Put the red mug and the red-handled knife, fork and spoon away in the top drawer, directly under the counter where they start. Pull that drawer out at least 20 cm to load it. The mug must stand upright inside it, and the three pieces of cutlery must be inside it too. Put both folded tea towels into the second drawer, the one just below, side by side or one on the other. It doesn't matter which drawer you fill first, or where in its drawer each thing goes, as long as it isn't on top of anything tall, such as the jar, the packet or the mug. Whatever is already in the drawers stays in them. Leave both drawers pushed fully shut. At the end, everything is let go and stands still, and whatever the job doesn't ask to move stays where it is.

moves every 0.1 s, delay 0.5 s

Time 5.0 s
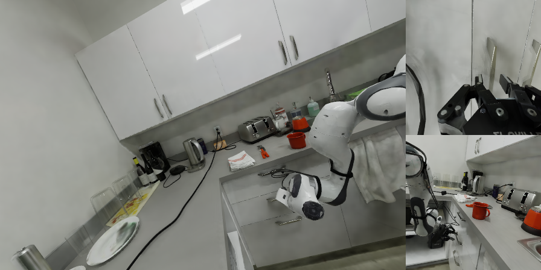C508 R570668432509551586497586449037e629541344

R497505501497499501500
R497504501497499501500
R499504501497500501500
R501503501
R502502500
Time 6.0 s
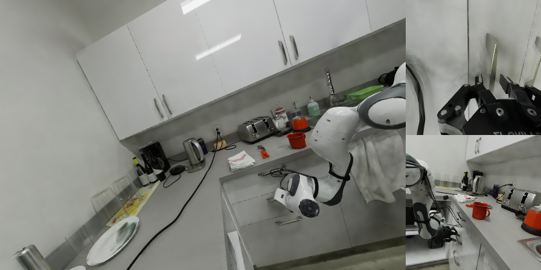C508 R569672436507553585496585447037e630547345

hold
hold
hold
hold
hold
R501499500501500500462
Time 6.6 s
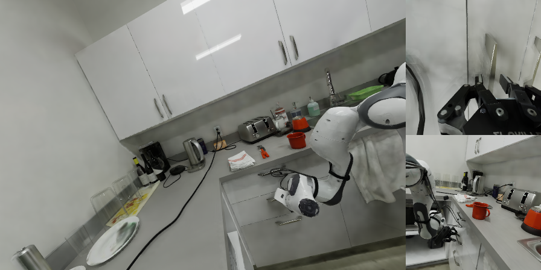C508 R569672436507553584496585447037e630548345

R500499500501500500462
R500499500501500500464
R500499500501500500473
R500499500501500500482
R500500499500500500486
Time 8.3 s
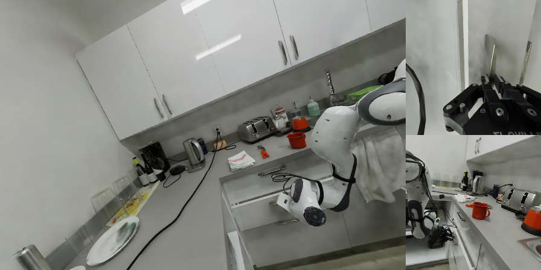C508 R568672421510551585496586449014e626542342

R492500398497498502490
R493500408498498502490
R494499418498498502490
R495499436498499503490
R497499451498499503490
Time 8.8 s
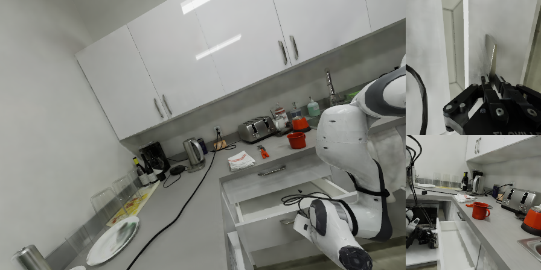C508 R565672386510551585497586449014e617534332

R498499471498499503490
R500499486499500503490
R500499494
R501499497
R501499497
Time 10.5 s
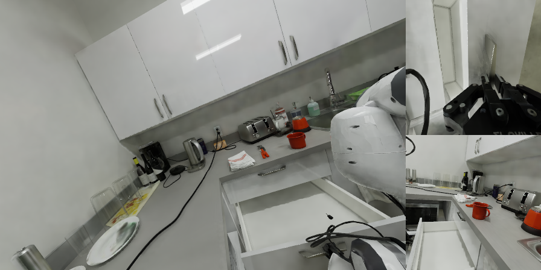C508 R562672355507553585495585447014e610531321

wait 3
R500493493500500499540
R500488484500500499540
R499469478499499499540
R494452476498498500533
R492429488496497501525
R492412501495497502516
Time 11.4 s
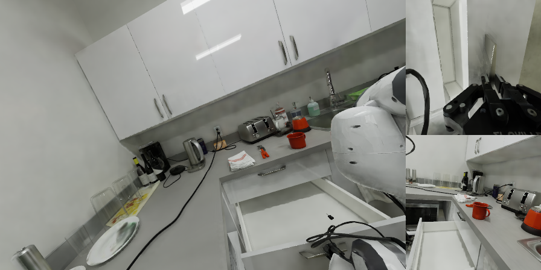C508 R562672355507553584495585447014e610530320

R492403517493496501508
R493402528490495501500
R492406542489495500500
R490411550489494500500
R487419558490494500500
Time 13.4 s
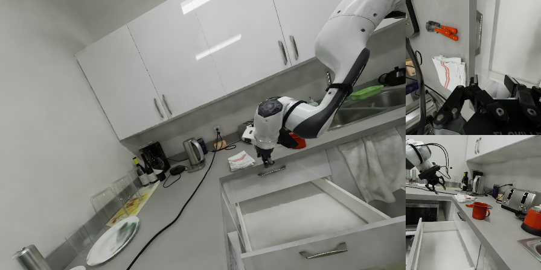C508 R544579407496581559496559419054e646479329

R486512544497499498500
R494510533498500497500
R501509526499500497500
R505507523499500497500
R508507523499500497500
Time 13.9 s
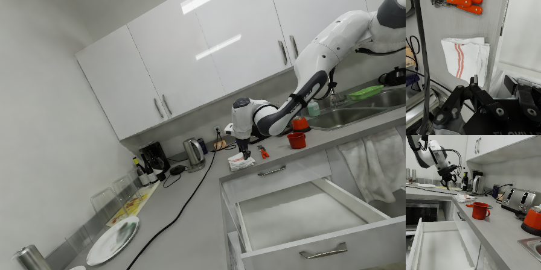C508 R530577428490585551499551414054e639494339

R510507522499500496500
R508506521
R505502518
R503497515
R502493511
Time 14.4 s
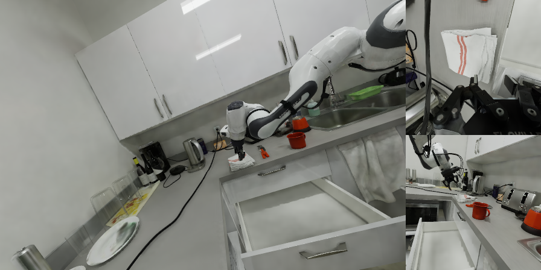C508 R526578431489586550500550414054e636502341

R501492505
R500494501
R500497498
R501499498
hold
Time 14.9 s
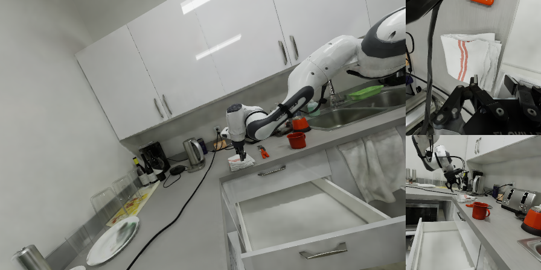C508 R528581436492587548501548413054e635506343

R502500499
R502500498
R501501498
R501500498
hold
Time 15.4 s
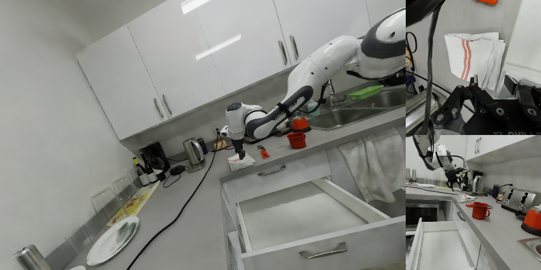C508 R528579437491587549501549413054e635507343

R501498499
R501498500
R501498500
R503507502499502501500
R504517504498503501500
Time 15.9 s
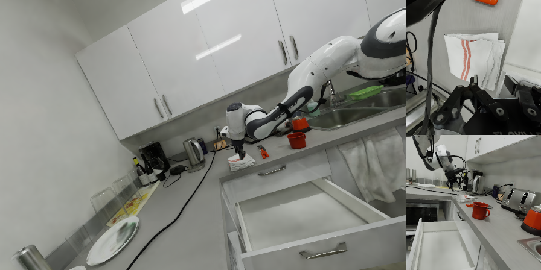C508 R528580437491587549502549413054e635507343

R505530507496504501500
R505540510494504501500
R502542510494503501500
R498539510494502502500
R494531509496502503500
R492523508497501503500
R490515507498500503500
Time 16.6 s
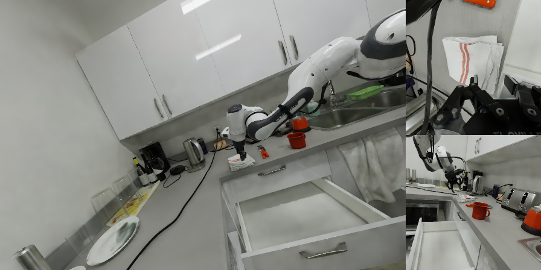C508 R530583437493587548500549413054e635508344

R490509506498500503500
R490506505498499503500
R491506505498499503500
R492506504498499503500
R493507504498499503500
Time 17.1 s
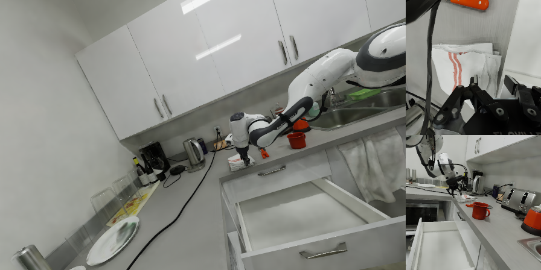C508 R532594439496589545498545411054e634514345

R493506504
R494502506
R495498506
R497496505
R499497502
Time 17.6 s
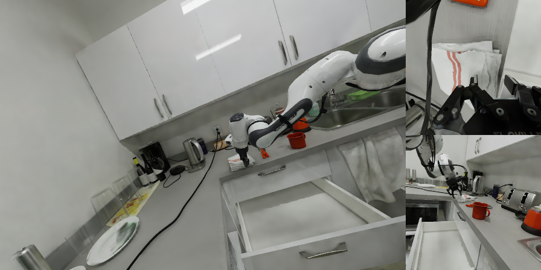C508 R532595439495589545497545411054e633516345

R500498500
hold
R501500498
R502500499
R502500499
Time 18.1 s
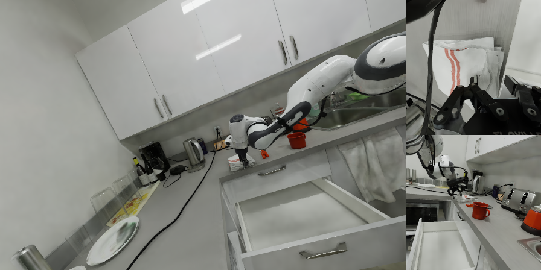C508 R530596440493589544497544410054e632519345

R502500499
R502500499
R501500499
R501500499
R501500498
R501500499500500499460
R501499499500500499460
R501499499500500499460
R501499499500500499460
R501499499500500499465
R501499499500500499473
R502499500500500499481
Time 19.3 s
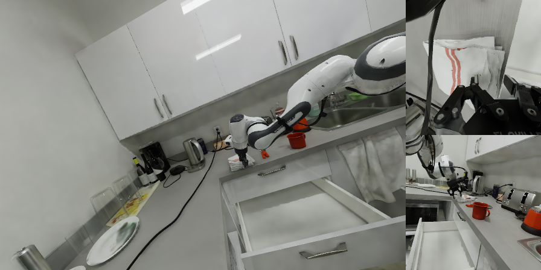C508 R530596440492589544497544410044e632519345

R503500500500501499489
R502499500500501500490
R502499500499501500490
hold
hold
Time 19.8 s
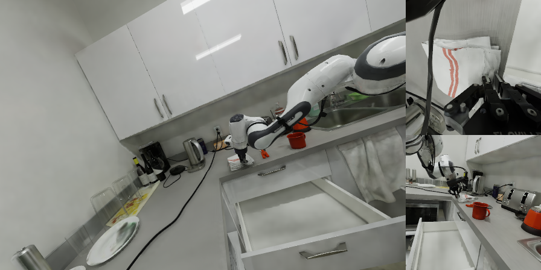C508 R529596440492589544497544410010e632519345

R501498500
R501498500
hold
hold
hold
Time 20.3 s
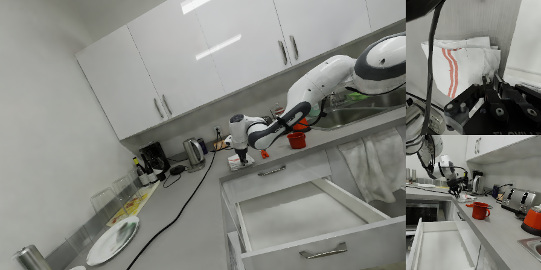C508 R530596440493589544497544410010e632519345

hold
hold
R499490498500498500490
R499479496
R499455490499495499490
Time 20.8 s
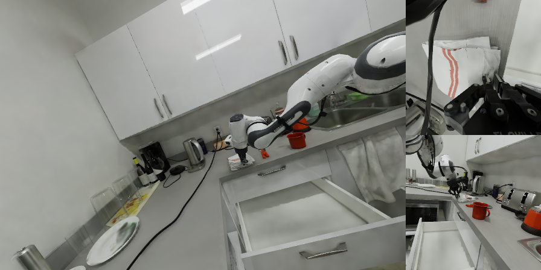C508 R530596440493590544497544410010e632518345

R499436484498492497490
R498425473497489496490
R498423466497488496490
R496444451496482494490
R494467440495476493490
R491502428495470492490
R489526421495466492490
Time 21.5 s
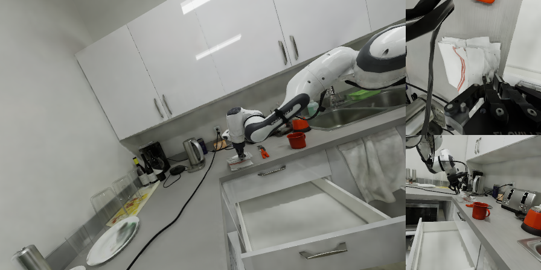C508 R529584439492590543500543410010e633513344

R489551426495462492490
R487565435495460495490
R488578458496459497490
R488586477496460499490
R486591495496461501490
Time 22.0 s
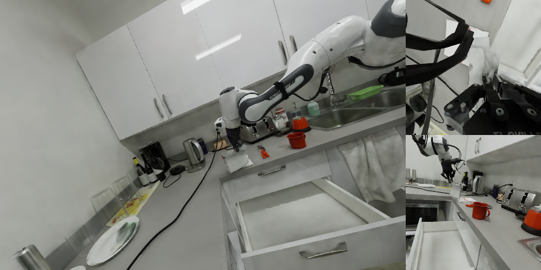C508 R524567417489593534530536412010e636498340

R483594506496463503490
R481596512498464505490
R477595516499464506490
R478593517500465507490
R479591518501466508490
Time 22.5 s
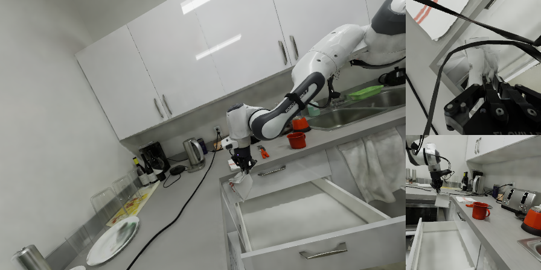C508 R522592399487597522568525431010e638500341

R491579515501476505490
R502569511500485502490
R519552507500493498490
R532539505501497495490
R547527503501498492490
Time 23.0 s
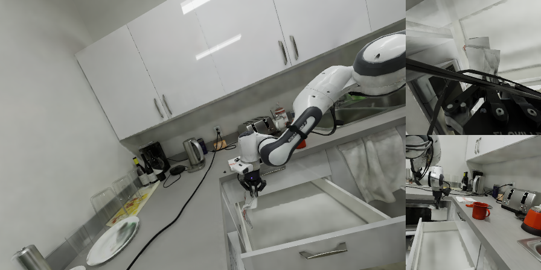C508 R522630400480598506593521471010e636523349

R559519500501498490490
R567516496500498488490
R572514493500498487490
R573519491501499487490
R573525490501499488490
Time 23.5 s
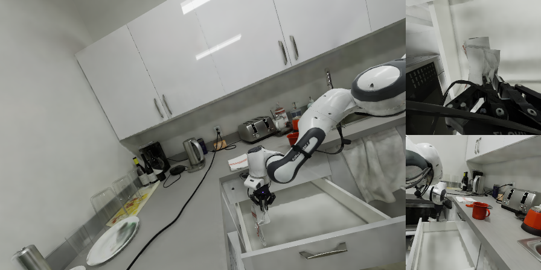C508 R531651400484599501597515481010e637536351

R570537489502500489490
R566545489502500490490
R561552489502500492490
R555555490502500494490
R545554491502500496490
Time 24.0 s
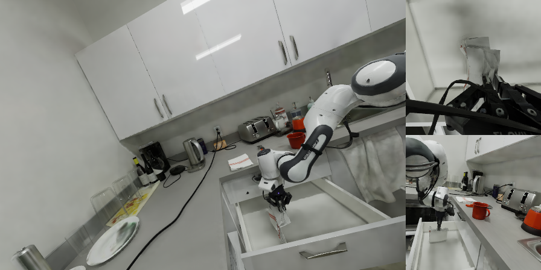C508 R556661399500600497598500483010e644533355

R537553491501500497490
R525544493
R515536495502500501490
R502523499503499502490
R493514502503499503490
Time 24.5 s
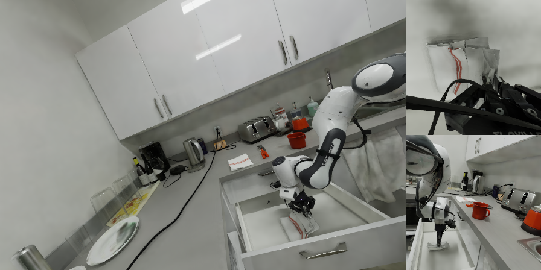C508 R584679396516599496597483483010e649534357

R488509503504499504490
R487507504504500504490
R487508503504500504490
R487508503503500504490
R489508502503500503490
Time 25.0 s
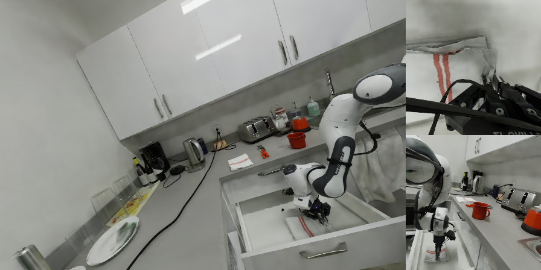C508 R595689393521598494596478483010e650539358

R491507500
R493504499
R496502500
R498499500
hold
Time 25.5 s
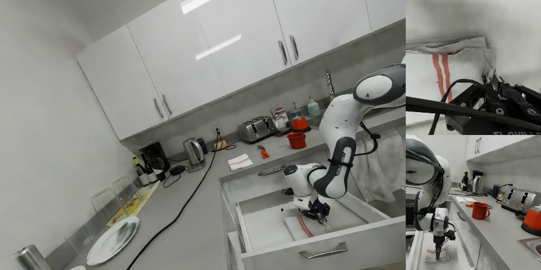C508 R593690394519598496597481483010e650540358

hold
hold
hold
hold
hold
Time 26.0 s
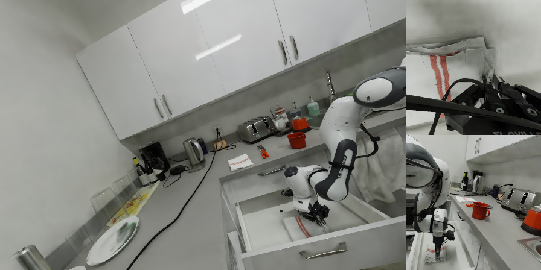C508 R591691394518598497597482483010e649541358

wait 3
R500489500499500500540
R498479500499500500540
R495456500499500500540
R493435500499500500540
R492416498501503499534
R493404496502507498526
R493399493506515499518
R492399491509522500510
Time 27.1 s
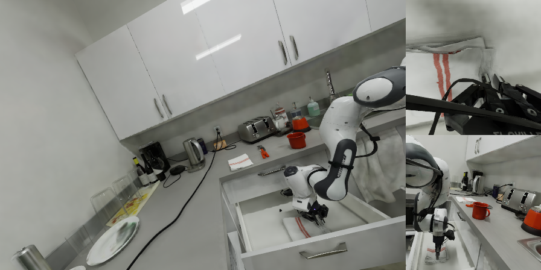C508 R590690394517599498597483483016e649539358

R492401490511527501500
R491404490512529503500
R489406492513530504500
R486406493513530506500
R484407494513531508500
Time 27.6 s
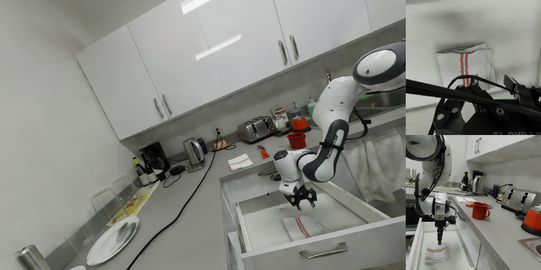C508 R580663398512599503596489473054e651521356

R482407495513531509500
R480410500514532511500
R477412504514532512500
R472420516513532514500
R468428527513533515500
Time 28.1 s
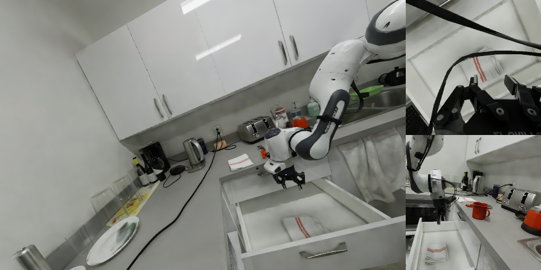C508 R570626399508598518578505437055e651494346

R462443543511531515500
R455456554510529514500
R452472563508526513500
R447486568506524513500
R449498565505520511500
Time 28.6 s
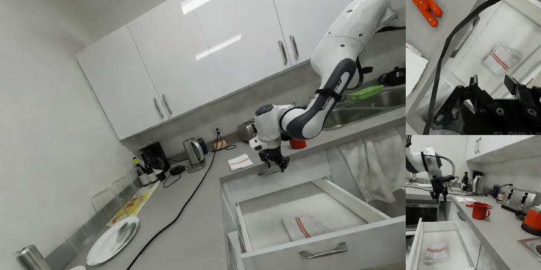C508 R559597403501595532549528417055e650481335

R453505561504518510500
R462507549503514507500
R469506538502511506500
R479504524501507503500
R488503514500505501500
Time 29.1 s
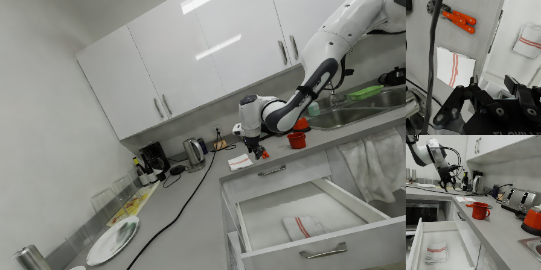C508 R543579422495589546513546412055e643485334

R494502508499503499500
R498501504499502499500
R500501502
R501502501
R501502500
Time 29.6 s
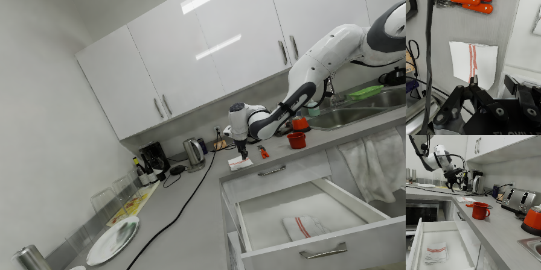C508 R531580437493586551496551414055e633501339

R500502500
hold
hold
hold
hold
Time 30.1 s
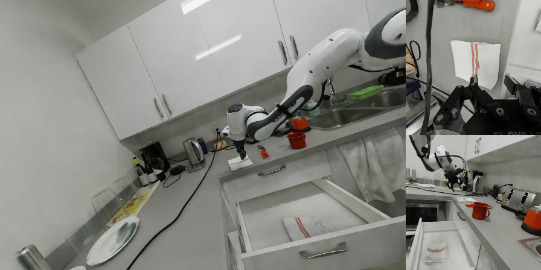C508 R531580438494586551494551414055e632504339

hold
hold
hold
R499509502499499500500
R498519504499497500500
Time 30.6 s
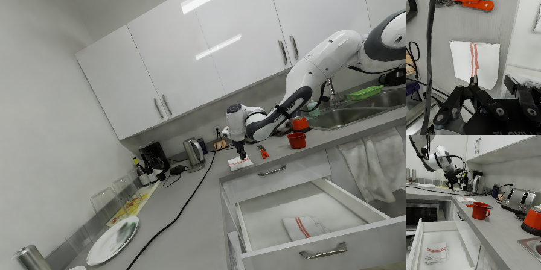C508 R531581438495586550494550414055e631505339

R497532508499495500500
R495541512500493500500
R493539513500494502500
R492534514501496503500
R492524513501497503500
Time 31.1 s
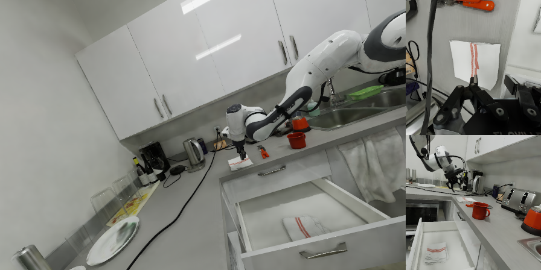C508 R531581438495586550495550413055e631505339

R492516511502498503500
R492507509502498503500
R492502506502499503500
R493499505502499503500
R493498503502499503500
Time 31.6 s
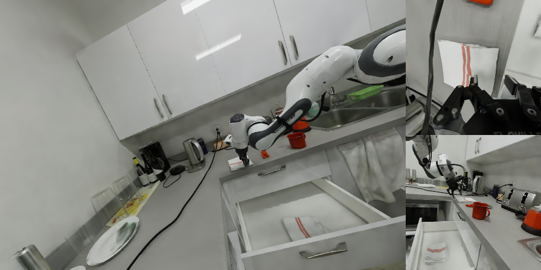C508 R531596440495588548501548412055e629513341

R494498502502499503500
R494499502502499503500
R496500502
R498501501
hold
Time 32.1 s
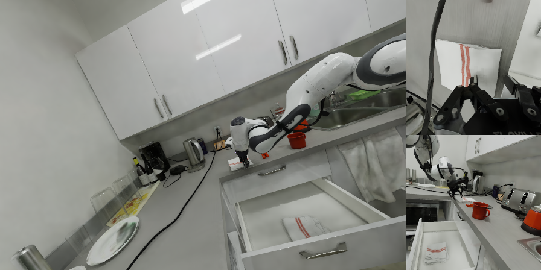C508 R531598442494588548501548412055e629517342

hold
hold
hold
hold
R501499500500501500460
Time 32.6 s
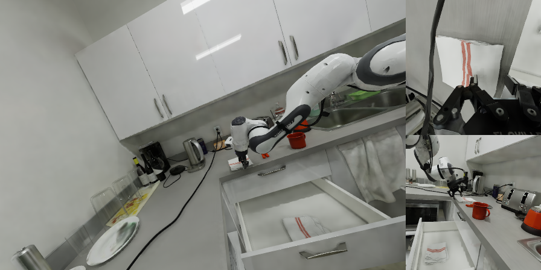C508 R529598442491587549501549413055e629518342

R501499500500501500460
R501500499500500500460
R501500499500500499460
R501500499500500499464
R501499499500500500473
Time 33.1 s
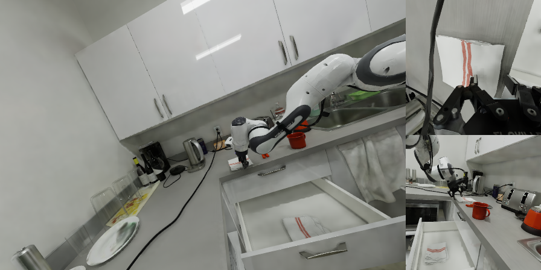C508 R529598442491587549501550413054e629518342

R501499499500500500481
R501499499500500500490
R501499499499500500491
R501499499499500500491
hold
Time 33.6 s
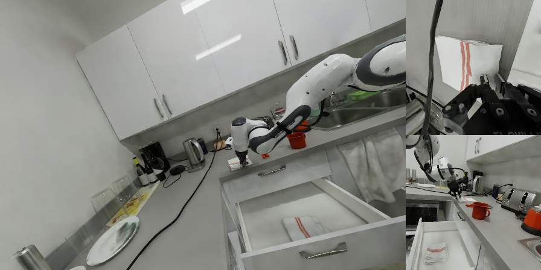C508 R529598443491586550501550413014e629518342

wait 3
R500488497499499499491
R500478495499498499491
R500455489498495498491
R500436483497493496491
R500425471495490495491
R501422462494489494491
R498443444492481491491
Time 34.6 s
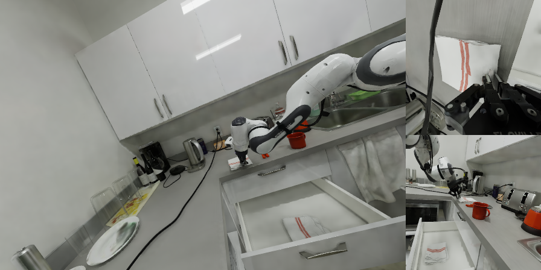C508 R529597443491586550501550414009e629516342

R497466431491474489491
R494499418490468488491
R493521412490465488491
R493546419491462489491
R491560428491460491491
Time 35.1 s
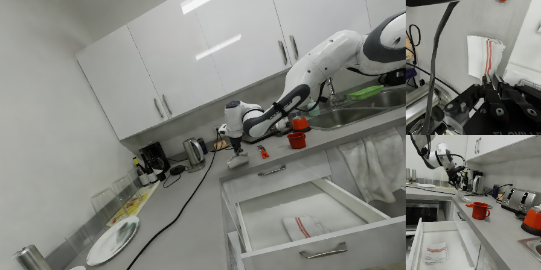C508 R526573437488586549509550414009e631504339

R492575453492459493491
R492584474492460496491
R489590495492461499491
R486594507492462501491
R482596513493463502491
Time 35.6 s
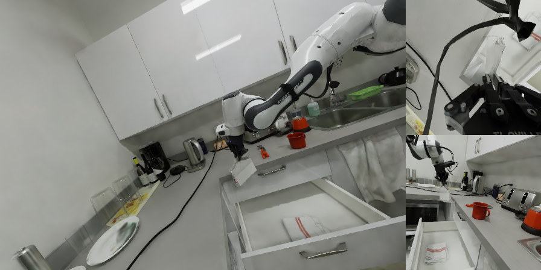C508 R521577405485593533552536423009e635493335

R478595516494464504491
R480589516495468505491
R485584516495471505491
R501571514496481502491
R515559513496490499491
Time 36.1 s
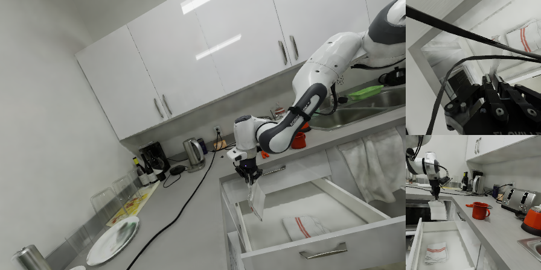C508 R523610397482597517585524454009e635505341

R533543509497495496491
R546530507498497494491
R558520504499498491491
R567515500499498490491
R572512497499498488491
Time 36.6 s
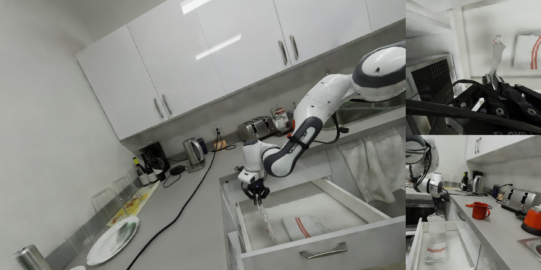C508 R523638398480598505596521481009e633525348

R575511495499498488491
R575518494499499488491
R574525493500499488491
R571536493500499489491
R566545494500500490491
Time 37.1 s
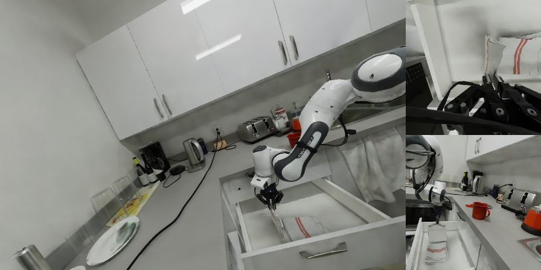C508 R541650398489599501598511482009e639527351

R560552495500500492491
R556556496501500493491
R548556497500500494491
R541555497500500495491
R528545499
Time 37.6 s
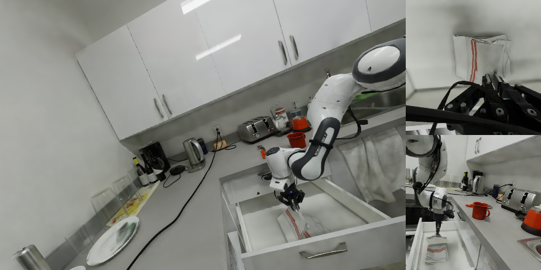C508 R569661395505600497598495483009e646521355

R518536502501500499491
R505523505
R497514507
R492509509
R490507510503500502491
